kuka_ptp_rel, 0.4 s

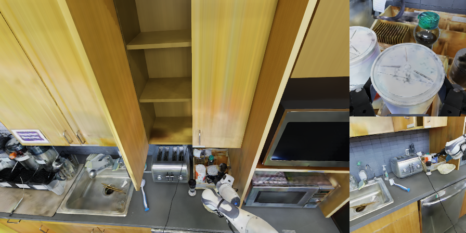R joints 108 -58 -116 -121 -7 199 -55, 743 -124 159, 86 24 -44, 27 -96 0, 76. Camera -2 37 1286, 79 9 -61, 6 -100 -7

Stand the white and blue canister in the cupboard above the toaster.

PTP_REL {A1 -2.01, A2 5.60, A3 3.06, A4 -0.95, A5 2.77, A6 -2.65, A7 1.92}
GRIP(36.0)
